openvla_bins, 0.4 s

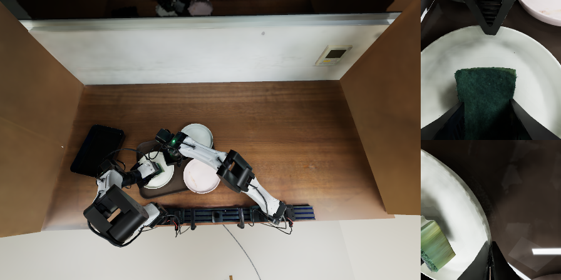R -187 111 889, -31 47 83, 87 -22 45, 3. L -273 153 863, 49 -6 87, 54 80 -25, 41. Camera 913, 0 -36 -93

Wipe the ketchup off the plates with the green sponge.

128 128 128 128 128 128 0 118 115 131 125 130 126 0
